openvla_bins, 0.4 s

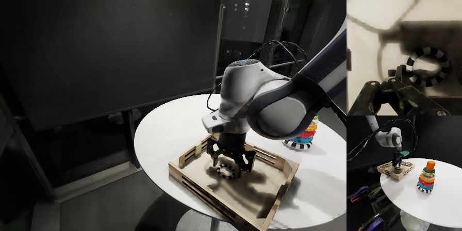R 178 180 552, 4 89 46, 78 26 -56, 79. Camera 444, -4 -88 -47

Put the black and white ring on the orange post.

128 128 128 128 128 128 231
